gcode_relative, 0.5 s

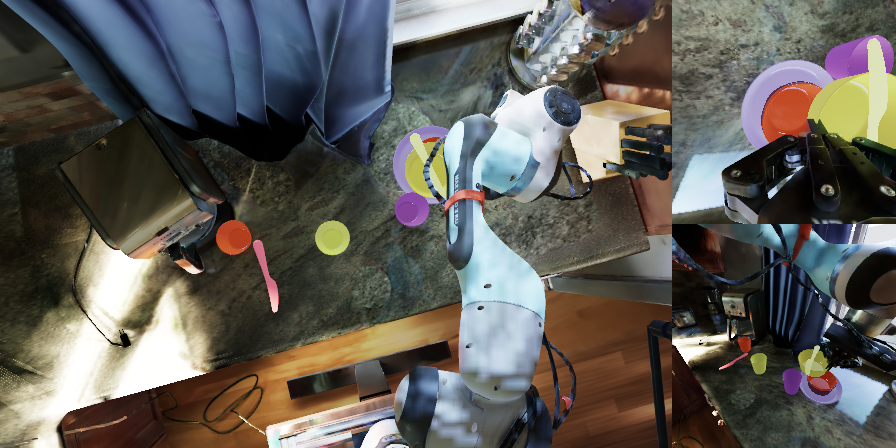R 604 -280 152, -1 25 -97, -6 97 25, 2. Camera 461 27 1300, 7 -2 -100, -24 -97 0

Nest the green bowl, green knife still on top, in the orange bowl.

G91 G1 X5.5 Y-13.9 Z-25.4 A0.1 B-0.2 C-1.7 S0.0
